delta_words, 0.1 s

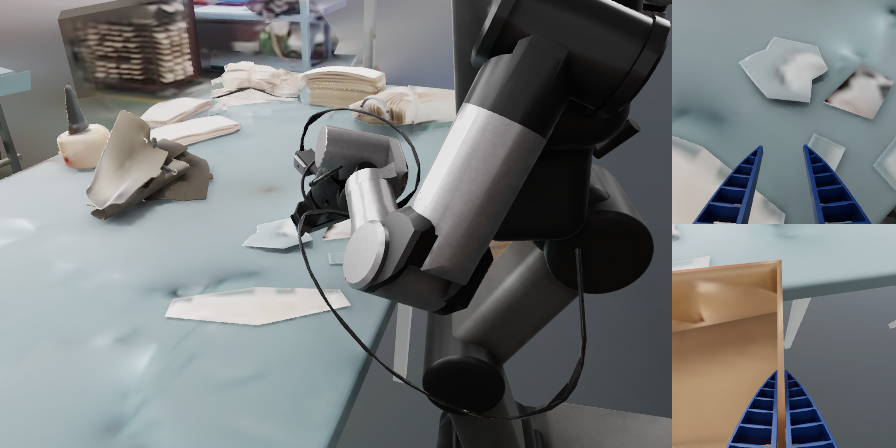R 403 547 1138, -54 76 36, 51 -5 86, 5. L -47 505 881, -30 79 54, 83 -8 56, 42. Camera 603, 0 49 87, 100 0 0

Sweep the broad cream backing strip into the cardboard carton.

R left 9 down 51 near 9 tipaway 0 close 5 L right 48 down 19 away 42 tipaway 5 cw 12 tipleft 2 close 7
